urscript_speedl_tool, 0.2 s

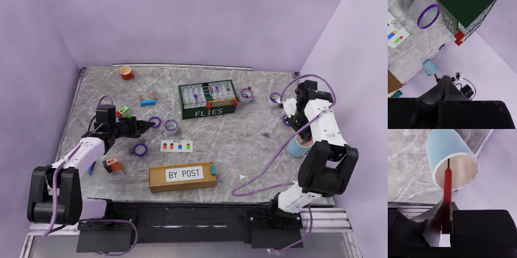R 445 809 440, 28 95 9, 84 -29 45, 12. L -149 805 494, 59 55 60, -7 -70 71, 0. Camera 965, 2 86 51, 100 -2 0

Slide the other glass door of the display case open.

speedl(in_tool([-0.001, -0.001, 0.002, 0.00, 0.00, 0.00]), a=5) # right
rq_move(255) # right
speedl(in_tool([0.000, 0.000, 0.000, 0.00, 0.00, 0.00]), a=5) # left
rq_move(255) # left
